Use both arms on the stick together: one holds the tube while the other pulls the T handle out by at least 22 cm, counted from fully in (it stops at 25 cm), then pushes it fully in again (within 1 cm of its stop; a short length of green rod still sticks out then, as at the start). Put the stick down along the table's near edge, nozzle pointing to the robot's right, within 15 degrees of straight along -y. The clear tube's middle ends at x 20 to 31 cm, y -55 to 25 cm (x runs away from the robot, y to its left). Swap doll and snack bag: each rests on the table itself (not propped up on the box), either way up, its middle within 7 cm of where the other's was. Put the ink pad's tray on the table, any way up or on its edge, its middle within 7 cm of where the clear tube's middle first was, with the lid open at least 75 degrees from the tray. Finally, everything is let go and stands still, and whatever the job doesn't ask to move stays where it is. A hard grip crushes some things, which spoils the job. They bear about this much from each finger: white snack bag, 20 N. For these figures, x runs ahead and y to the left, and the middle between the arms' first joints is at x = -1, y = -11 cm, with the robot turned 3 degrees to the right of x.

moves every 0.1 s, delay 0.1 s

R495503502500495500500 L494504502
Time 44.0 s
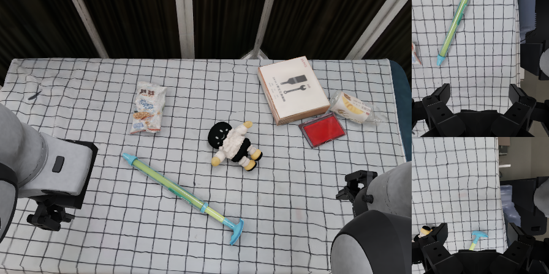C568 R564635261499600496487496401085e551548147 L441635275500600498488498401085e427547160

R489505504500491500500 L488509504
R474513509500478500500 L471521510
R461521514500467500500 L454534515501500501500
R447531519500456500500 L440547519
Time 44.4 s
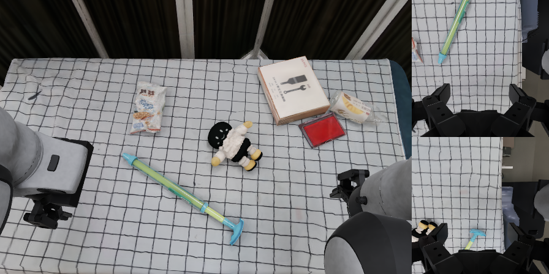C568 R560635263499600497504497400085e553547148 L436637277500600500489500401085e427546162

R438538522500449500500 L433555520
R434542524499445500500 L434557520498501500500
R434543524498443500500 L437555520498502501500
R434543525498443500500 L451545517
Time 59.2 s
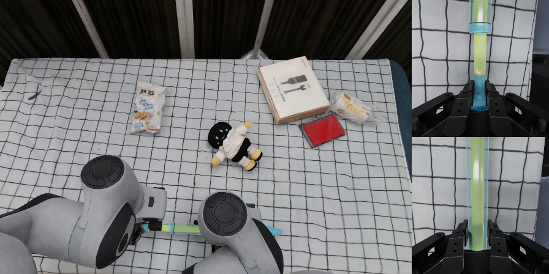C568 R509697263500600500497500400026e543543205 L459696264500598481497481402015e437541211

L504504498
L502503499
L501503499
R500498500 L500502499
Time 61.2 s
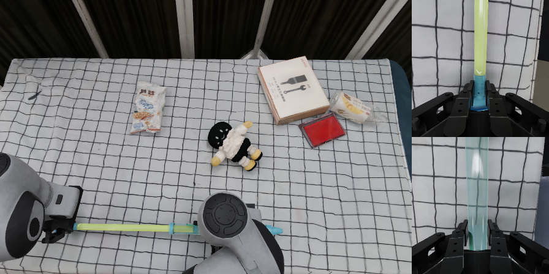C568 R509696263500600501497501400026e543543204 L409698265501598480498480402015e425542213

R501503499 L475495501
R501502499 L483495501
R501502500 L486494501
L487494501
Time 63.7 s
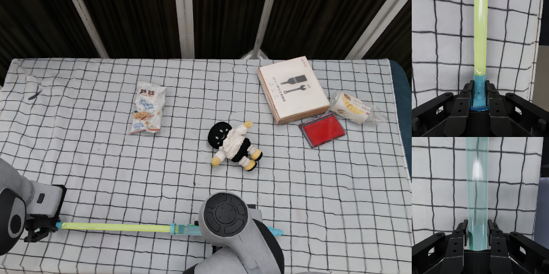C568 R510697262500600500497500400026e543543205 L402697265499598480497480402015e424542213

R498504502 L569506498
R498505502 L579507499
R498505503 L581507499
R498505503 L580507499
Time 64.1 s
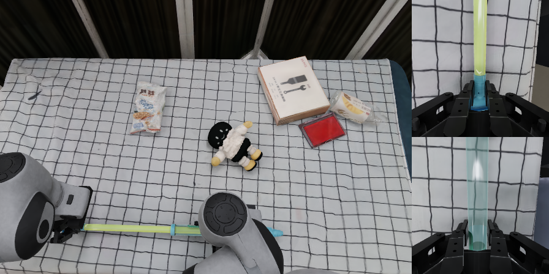C568 R510699262501600499497499400026e543544206 L422698265499598479496479402015e428541212

R499505503 L580507499
R499505503 L581508499
R499505503 L576509499
R500505503 L571510500
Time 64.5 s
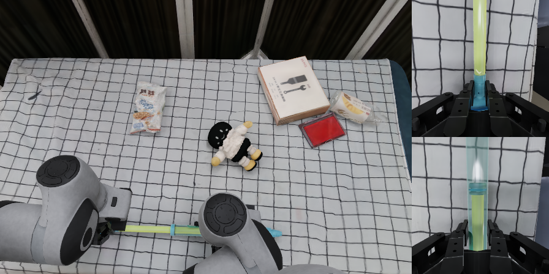C568 R509700262500600499497499400026e542544208 L444698264499598480496480402015e434541212

R500504504 L558510501
R499502504 L549511503
R499501505 L539512504
R499501505 L533512504
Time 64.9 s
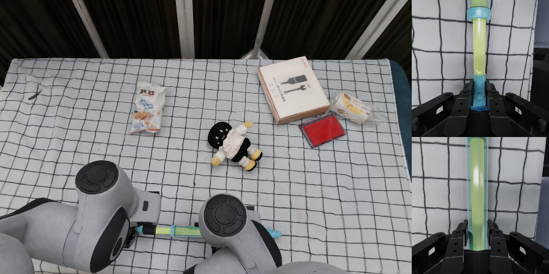C568 R509701261500600499497499400026e542545209 L457698263498598482496482402015e437542212

R499500505 L527512504
R499500504 L523512503
R499500502 L519512502
L517511501
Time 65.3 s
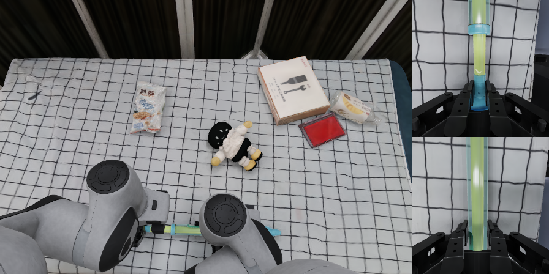C568 R509701262500600500497500400026e541545209 L460698264499598482496482402015e438542213

R500500500500501500530 L516511500498499500532
R500500500500501500530 L516511500498499500532
R500499500500501500530 L514511500499499500532
R500499499500500500522 L511510500499498500523
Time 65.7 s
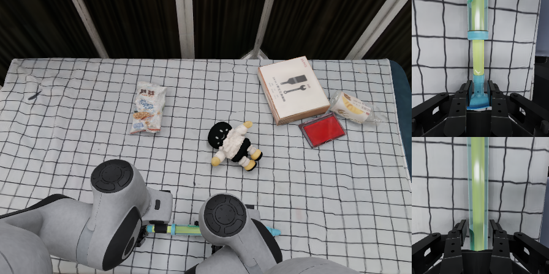C568 R509701263500600501497501400046e541545210 L463699263499598482495482402036e439543215

R501500497499500500510 L503508501499498500511
R503500496 L497505501
R503500496 L494501502
R503500496 L494498502
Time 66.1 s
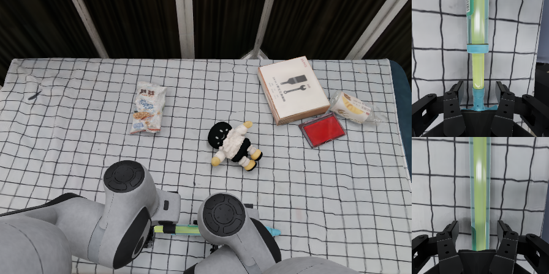C568 R508701264500600501497501400055e541545210 L466702263499598480496480402047e441544218

R503500496 L494497502
R503500496 L495497502
R502500497 L497497501
R502499498 L498497500
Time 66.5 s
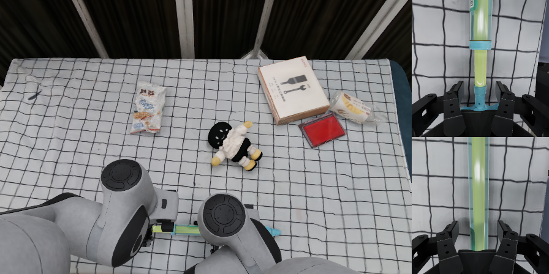C568 R509701263500600500497500400055e541545210 L464702264499598480498480402047e441544219

L499497499
L499497499
L499497499
L499497499
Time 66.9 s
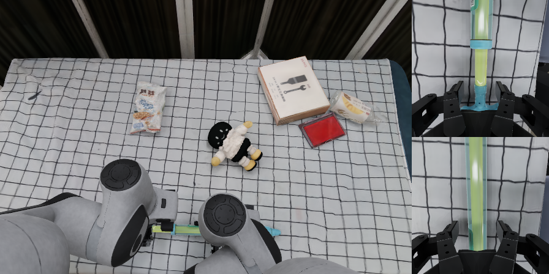C568 R509701262500600500496500400055e541545210 L464702264499598480498480402047e440544219

L499497499
L499497499
L499498498
L498499497
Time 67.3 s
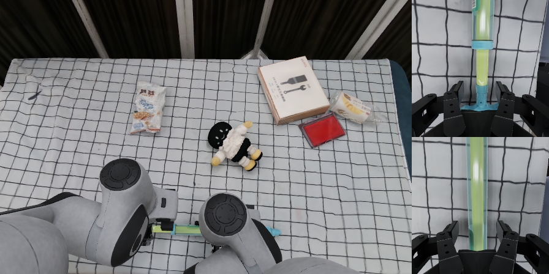C568 R509701263500600500497500400055e541545210 L465701265499598481498481402047e440544218

L498500496
L498500496
L499500498
hold
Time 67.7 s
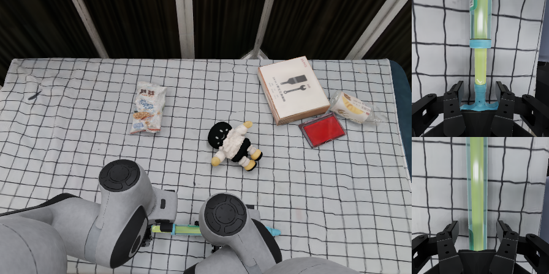C568 R509701263500600500497500400055e541545210 L464701264499598481497481402047e440543218

hold
hold
hold
hold
hold
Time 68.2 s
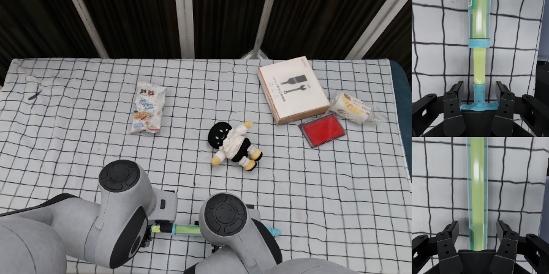C568 R509701263500600500497500400055e542545210 L464701264499598481497481402047e440543218

hold
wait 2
R499494500 L501493500
R499487500 L501486500
R499468501 L500470505
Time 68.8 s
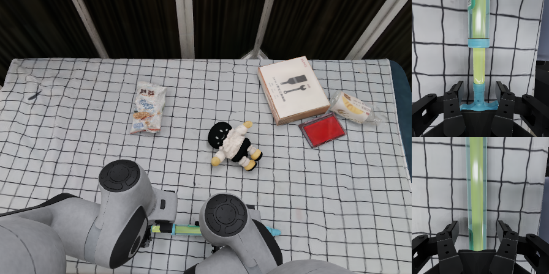C568 R509700262500600499497499400055e543544207 L464700263499598480497480402047e439543215

R500451502 L500457510
R503441507502493499500 L499453530503499499507
R506437512503487498500 L497454548505498499507
R512451521503474497506 L493468571506497499516
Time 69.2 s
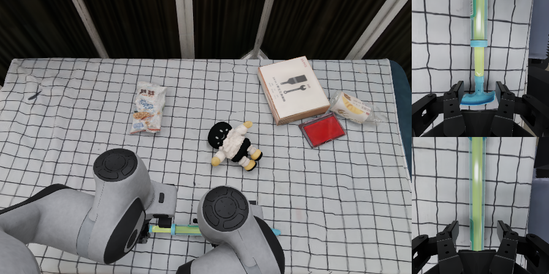C568 R509687263501600499502499400055e546541196 L464688269499598482497482402053e437541208

R515467529503464496506 L492483588505497500510
R520485538503454494511 L492496599504496500519
R523498545503449493506 L494507605502497500510
R524504549503446492511 L496515609502497500518
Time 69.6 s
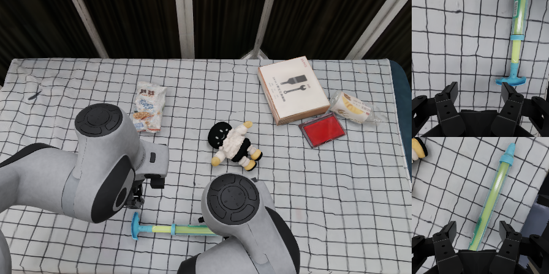C568 R514676270503600504544502410067e551540187 L460678294500600492500492400072e436542212

R522508551504445492506 L497519610501497500509
R519511552505446493510 L497520611502497500512
R517512552505447495505 L497518612502498500500
R518513552506446496509 L497519608503498500500
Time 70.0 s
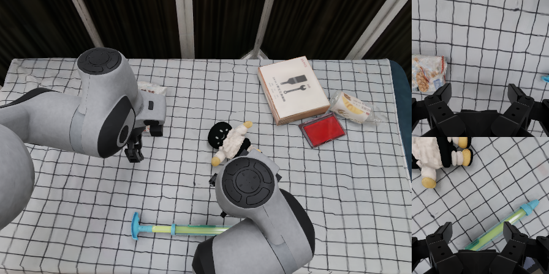C568 R521675281505599512586502448077e551540191 L458678324500600496503496400085e437549231

R519512553507445496505 L497521604503499500500
R520512554508444497507 L499529586
R517512549507450498500 L500536569501500500500
R513511542506460499500 L502533545
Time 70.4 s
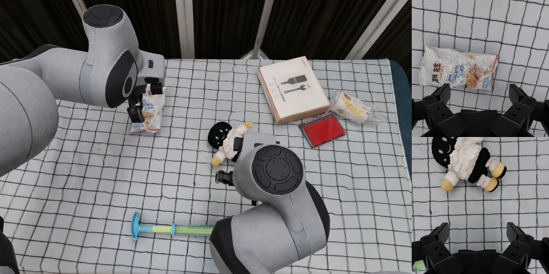C568 R527676293498598519600502502085e551541197 L456680349499600501505501400085e438558246

R512511539505464499500 L503532527
R510511535505470499500 L504524515
R511511536504470500500 L503522510
R510511534504473500500 L503517509
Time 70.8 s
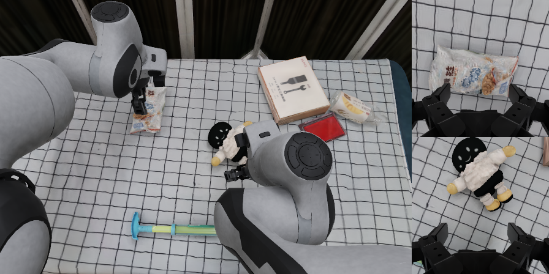C568 R530675300489597522593503537085e551542201 L456685354499600500506500400085e439564252

R511513536504470500500 L503516508
R508515532503475500500 L503515508
R510517535503469500500 L503515508
R509524533502471501500 L503515508
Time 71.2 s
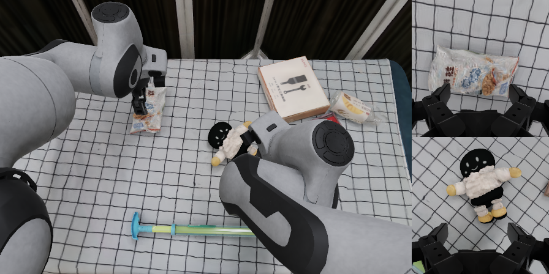C568 R534676306481596522578501563085e551543206 L456685354499600500506500400085e439565253

R509530532502473501500 L503515508
R507533527501483500500 L503514508
R503535521500491500500 L503510507
R500528516499497500500 L502505505
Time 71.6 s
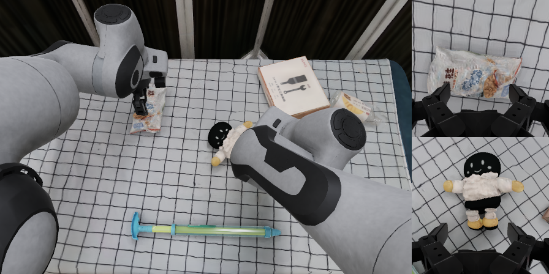C568 R536680311475595520562500578085e551545212 L457688355499600499505499400085e439566254

R499521513 L502500503
R501514513 L502497500
R502511512 L501496499
R503510512 L501497498
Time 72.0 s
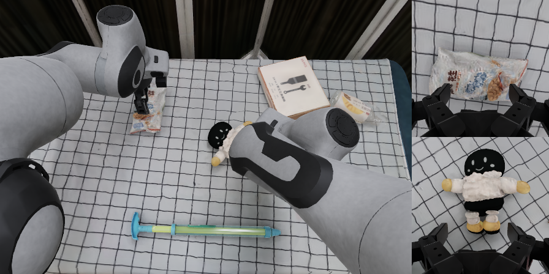C568 R535683312474595518561501580085e551547217 L457690357500600500505500400085e439568256

R503510511 L500497497
R503510511 L500498497
R502510508 L499498497
R501507505 L499498497
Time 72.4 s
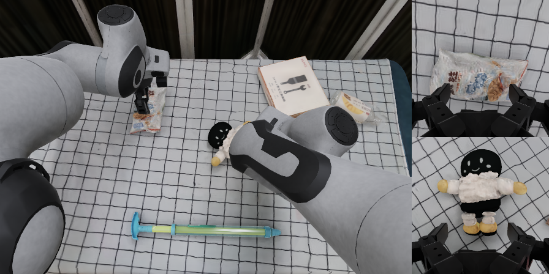C568 R535685314475595519561501579085e551548218 L457690357500600500504500400085e439568256

R500503502 L499498497
L499498497
R500496499 L499498497
R500496498 L500498496
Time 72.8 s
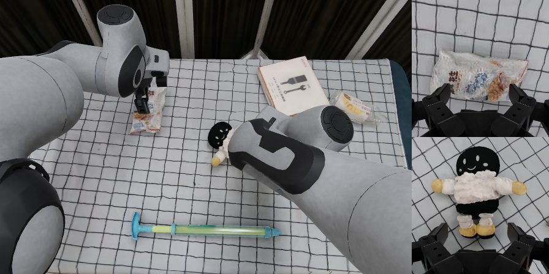C568 R536687315475595519561501579085e551549221 L457689357500600500505500400085e439568256

R500496498 L500499496
R501496497 L500500496
R501496497 L500500497
R501496497
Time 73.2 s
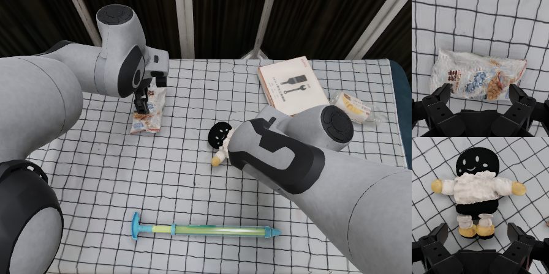C568 R536687315475595519561501579085e551549221 L457689356499600500504500400085e439567255

R500496497
R500497497
R500498497
R500499496
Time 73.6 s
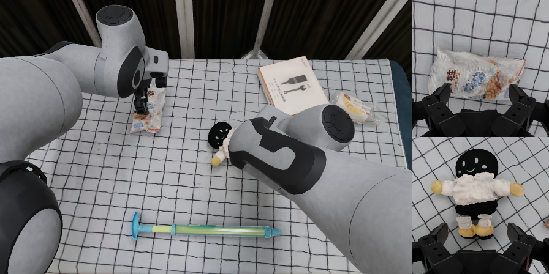C568 R536686316475595519561500579085e551549221 L457689356499600500505500400085e439567255

R500500496
R500501496
R500501498
hold
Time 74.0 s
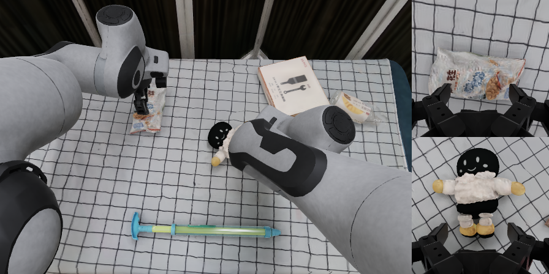C568 R536686315475595519561500579085e551549220 L457689356499600500505500400085e439567255

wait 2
R499504502 L501505501500501500500
R498507504 L502510502500502500500
R496518507 L502522503500504500500
R495528510 L502533505500505500500
R496538511 L502538505500505500500
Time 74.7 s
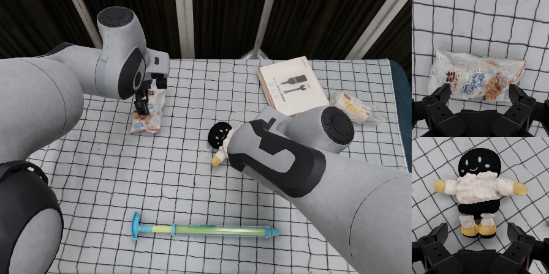C568 R535687314475595518561501580085e551549222 L457691356500600500503500400085e440568256

R498544512 L501538506500504500500
R498544515 L501531506
R496541517 L501524507
R492532521 L500517508
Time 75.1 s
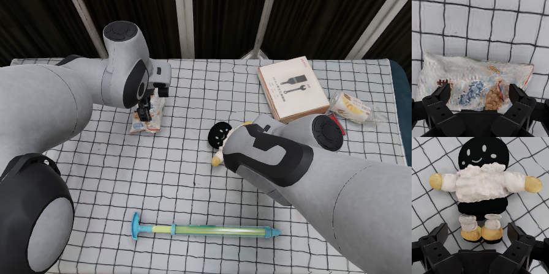C568 R534696314475595518560501580085e551553227 L458699355500600500501500400085e440571258

R488523524 L500516508
R484516525 L500516508
R483512526 L500516508
R485511522 L500515508
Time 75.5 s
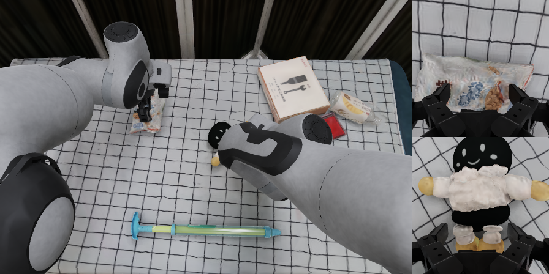C568 R531699318474595518560501580085e551556232 L458699355500600500501500400085e440571259

R487512519 L500515508
R491513515 L500514509
R495513512 L500511508
R498513511499502498460 L500508506
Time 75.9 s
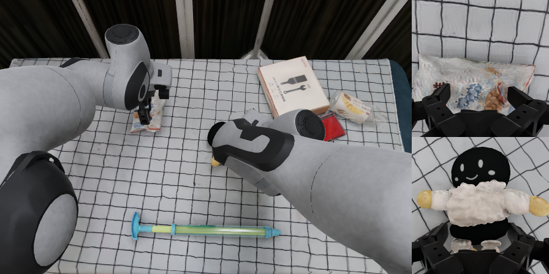C568 R528699320474595518560501580085e550557233 L458702356500600500500500400085e440573260

R499512510499502498460 L499504504
R499512510499502498460 L499501502
R499513509499502498460
R499513507499501499460 L499498500
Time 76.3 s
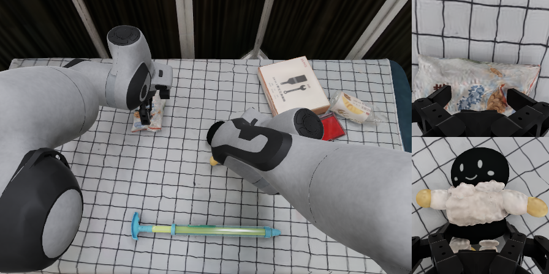C568 R528699321474595519560501580069e549557233 L458704357500600501500501400085e441575261

R500512506500501499460 L499498500
R501511503 L499498499
R501511501 L499498499
R501511501 L499498499
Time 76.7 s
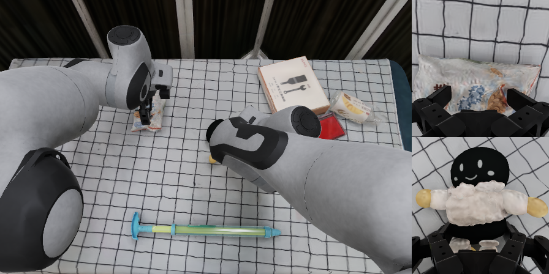C568 R527699322475595519561500580069e549558234 L458703357500600501499501400085e441575261

R501511501 L499498499
R501502501 L499498499
R501492501 L499498499
R501468501 L499498498
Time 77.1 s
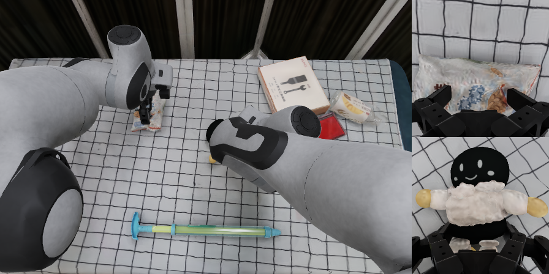C568 R527699322475595519561500579069e549558234 L458703357499600501499501400085e440575261

R501444500 L500499498
R501436498 L500499498
R501435494 L500499498
R501451491 L500499498
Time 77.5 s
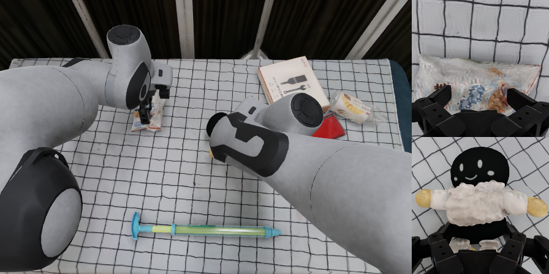C568 R527688326476595519561500579069e548554229 L458703357500600501499501400085e440575261

R502471487 L500499498
R502486485 L500499498
R502493485 L500499498
R502494487 L500499498
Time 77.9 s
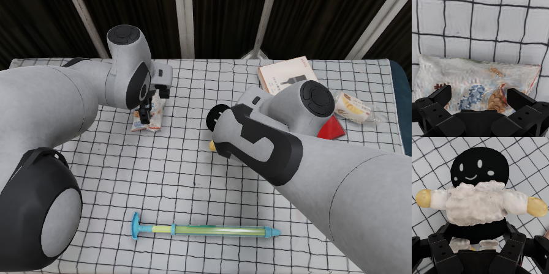C568 R527682325475595519561500579069e549551224 L458703357500600501499501400085e440575261

R502492489 L500499498
R502491491 L500499498
R501491492 L500499498
R501492494 L500499498
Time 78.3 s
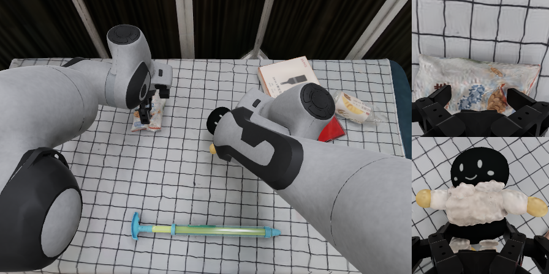C568 R527682323476595519561500579069e549550223 L458703357500600501499501400085e440575261

R500496497 L500499498
hold
R500502501
R500503502
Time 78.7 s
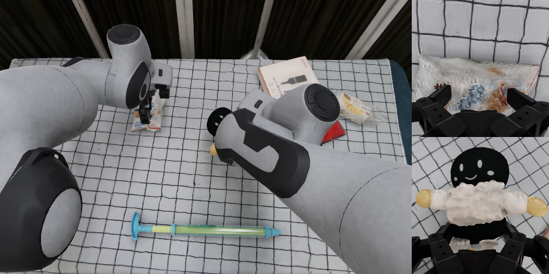C568 R528680322475595519561500579069e549549220 L458703357500600500499500400085e440575261

R500503502
R500503503
R500503503
R500503503
R500503503
R500503503
R499503503
R499502503
R499501503
R499500504
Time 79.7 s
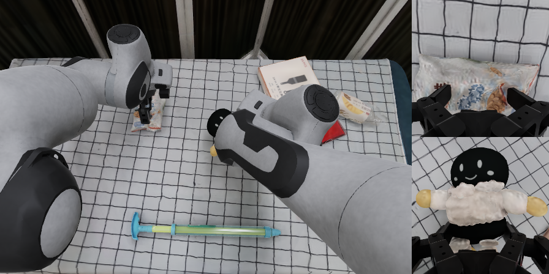C568 R528680321475595518561500579069e549549221 L458703357500600500500500400085e440574261

R499500504
R500500503
hold
hold
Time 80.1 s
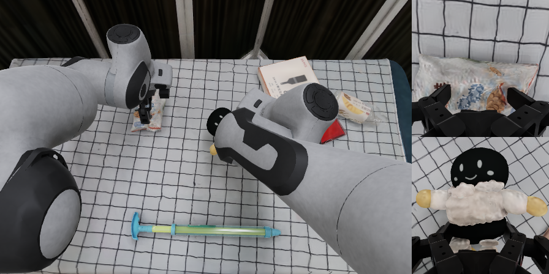C568 R527680322475595519561500579069e549549221 L458703357500600500500500400085e440574261

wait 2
R508499498 L503502498
R516499497 L506502497
R534499494 L513501493
R551499491 L520501490
R571499485 L532501484500499500500
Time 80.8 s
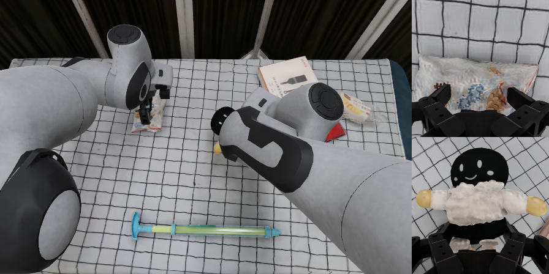C568 R534681323477595519562499578069e551549222 L459703356499600500500500400085e441574260

R585498480 L542501481
R588496477 L549501477
R585493475 L552501476
R581490475501499503490 L554501475501499500500
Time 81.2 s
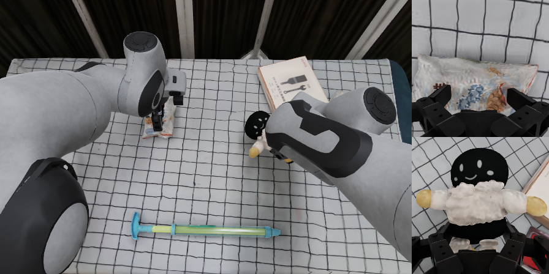C568 R562683320478596518562500578069e558549221 L471703349499600499501499400085e445572258

R579489476501499503490 L554500475
R570489479501499503490 L555499475
R563489483502498503490 L555499476
R545489488502498503490 L553498477501499499500
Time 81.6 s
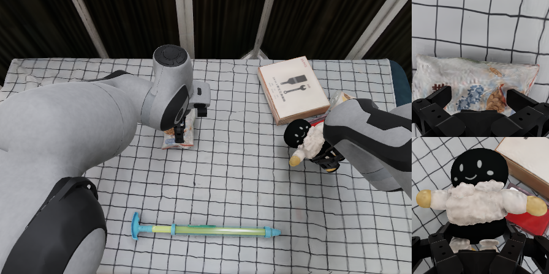C568 R585683314478596517563500578069e564549220 L485703341499600499502499400085e451570255

R531491492502498503490 L552498479
R513493496502497503490 L552498480
R502495499501497502490 L553497480
R496496500501497502490 L554497480502499499500
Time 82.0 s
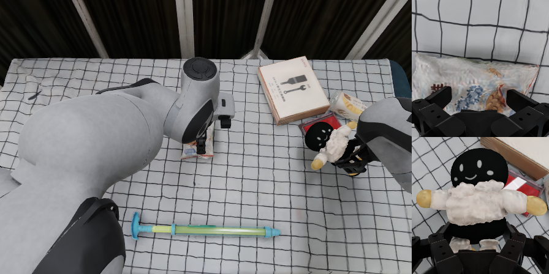C568 R597681312478596518563500577069e567549219 L500704333499600498503498400085e456569252

R495497499501497502490 L554497481
R495497499501497502490 L551498482
R496498499501498502490 L549498484502499500500
R496497499 L542498489
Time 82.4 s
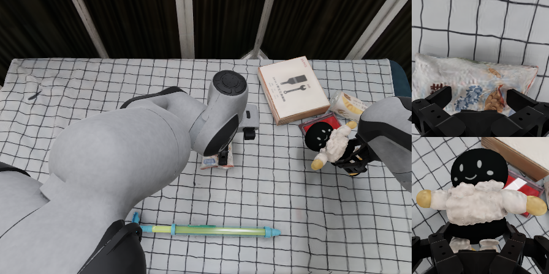C568 R596681312477596518562501578069e567549219 L515703325499600498504498400085e462569249

R497497500 L537498493
R498497500 L529498500
R498497500 L523498504
R499497500 L516499508
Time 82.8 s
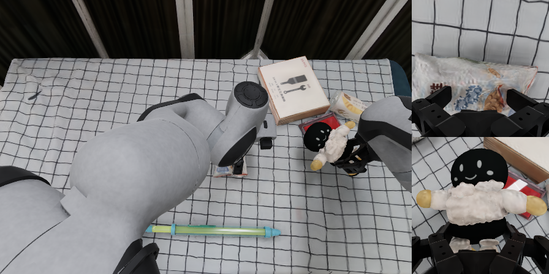C568 R596681312476595518561501579069e567549219 L523703319499600499504499400085e466569247

R500498499 L513499510
R500498499 L511499511
R500498499 L511499511
R499498499 L511499511
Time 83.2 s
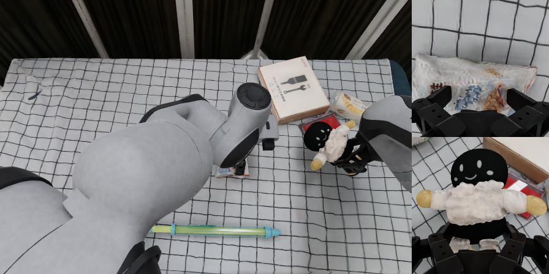C568 R596681312475595518562501579069e567549219 L524703319499600499505499400085e466569247

R499498499 L511499511
L510500510
L508501509
R500501498 L505503507
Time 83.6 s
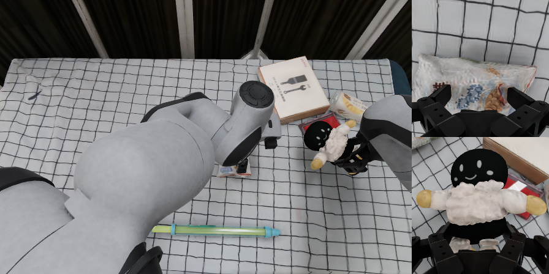C568 R596680312475595519562501579069e567549219 L527702320499600500504500400085e467570247

R500501498 L502504505
R500501498 L500504503
R500501498 L498504502
R500501498 L498503501
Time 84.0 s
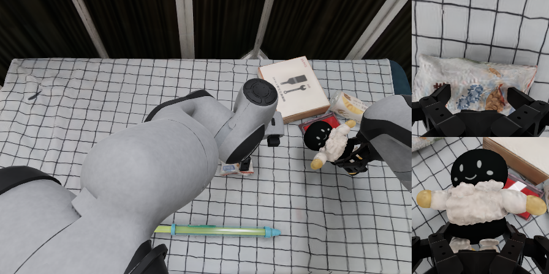C568 R596680312475595519562501579069e567549219 L528702321499600500504500400085e467571247

L498502500
L498502500
L497502500
L497502500
